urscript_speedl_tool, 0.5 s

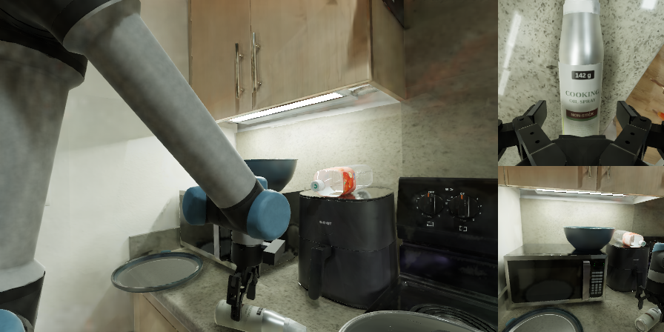R -19 325 568, -8 100 4, -38 0 -93, 81. Camera 381, 0 0 100, 100 2 0

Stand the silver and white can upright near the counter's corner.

speedl(in_tool([0.037, -0.001, 0.027, 0.00, -0.47, 0.00]), a=5)
rq_move(14)
